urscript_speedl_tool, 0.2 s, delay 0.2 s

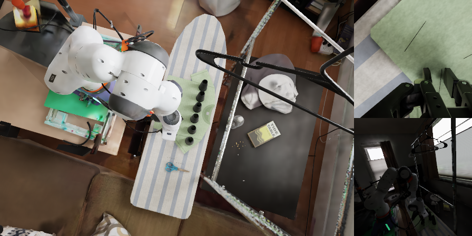R -28 1274 154, -2 100 0, 82 1 57, 21. Camera 1425, 0 99 16, 100 0 0

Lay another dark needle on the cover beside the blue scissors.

speedl(in_tool([0.003, 0.001, 0.000, 0.00, 0.00, 0.00]), a=5)
rq_move(193)
